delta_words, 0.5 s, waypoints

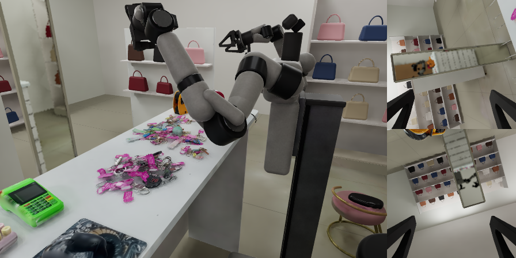R 144 69 1236, -88 37 30, -42 -30 -86, 89. L -183 12 874, -38 42 83, 21 91 -36, 89. Camera 413, 0 36 93, 100 0 0

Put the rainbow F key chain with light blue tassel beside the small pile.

L right 34 down 56 away 155 tipnear 13 cw 8 tipright 24
